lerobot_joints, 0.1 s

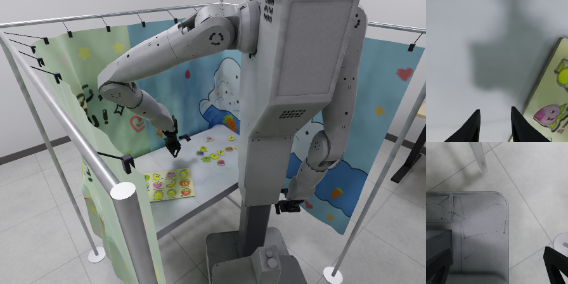R joints 22 0 0 39 0 6 0, 85 -210 -210, 39 0 -92, 0 -100 0, 89. L joints 19 65 -74 -89 13 33 26, 331 406 75, 4 -2 -100, -94 -35 -2, 30. Torso joints -52. Base. Head 17 69. Camera -868 326 968, 82 -10 -56, -12 -99 0
{"right_j1.pos": 22.0, "right_j2.pos": 0.3, "right_j3.pos": 0.4, "right_j4.pos": 38.9, "right_j5.pos": -0.4, "right_j6.pos": 5.9, "right_j7.pos": -0.3, "right_grip.pos": 99, "left_j1.pos": 19.4, "left_j2.pos": 64.9, "left_j3.pos": -73.5, "left_j4.pos": -89.1, "left_j5.pos": 12.9, "left_j6.pos": 32.8, "left_j7.pos": 25.5, "left_grip.pos": 34, "t1.pos": -51.7, "forward.pos": 0.0, "left.pos": 0.0, "turn_left.pos": 0.0, "pan.pos": 17.3, "tilt.pos": 69.0}

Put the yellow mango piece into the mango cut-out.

{"right_j1.pos": 22.0, "right_j2.pos": 0.3, "right_j3.pos": 0.4, "right_j4.pos": 38.9, "right_j5.pos": -0.4, "right_j6.pos": 5.9, "right_j7.pos": -0.3, "right_grip.pos": 99, "left_j1.pos": 21.9, "left_j2.pos": 62.4, "left_j3.pos": -74.7, "left_j4.pos": -88.9, "left_j5.pos": 9.9, "left_j6.pos": 34.0, "left_j7.pos": 28.4, "left_grip.pos": 35, "t1.pos": -51.7, "forward.pos": 0.0, "left.pos": 0.0, "turn_left.pos": 0.0, "pan.pos": 17.3, "tilt.pos": 69.1}
